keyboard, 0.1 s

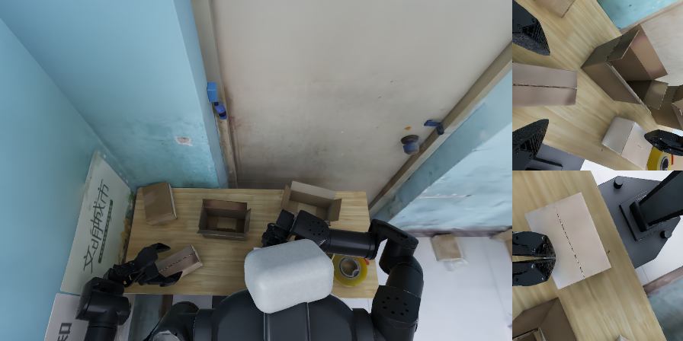R 35 1198 244, -15 98 -11, -89 -8 44, 0. L -296 1184 213, 56 75 36, 53 1 -85, 92. Camera 1310, -1 90 43, 100 1 0

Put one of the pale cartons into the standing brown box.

R> a2 s1 L> f2 s2 e1
